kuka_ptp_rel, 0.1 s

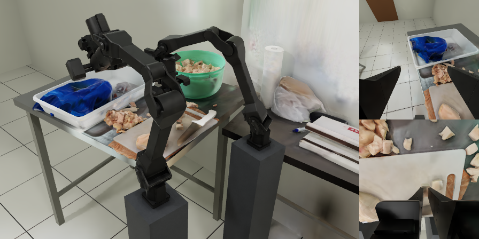R joints 24 115 93 -68 0 18, 345 -76 82, 0 -1 -100, 11 -99 1, 7. L joints -1 68 74 -44 -1 0, 351 228 300, 79 0 -61, 0 -100 0, 86. Camera -660 646 768, 67 -52 -53, -61 -79 0

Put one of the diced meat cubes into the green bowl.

R: PTP_REL {A1 -2.01, A2 -1.08, A3 3.76, A4 -2.63, A5 1.11, A6 -0.58}
R: GRIP(2.9)
